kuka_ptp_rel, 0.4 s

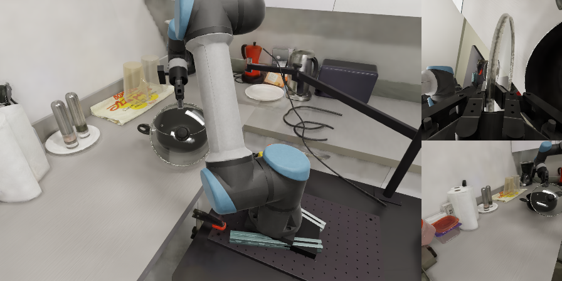R joints -227 -56 77 -54 -81 -84, 219 437 219, -70 -45 -55, 46 30 -83, 9. Camera -521 -38 675, 74 35 -58, 43 -91 0

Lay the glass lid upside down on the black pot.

PTP_REL {A1 0.00, A2 -1.90, A3 -0.44, A4 0.48, A5 0.01, A6 0.43}
GRIP(0.0)
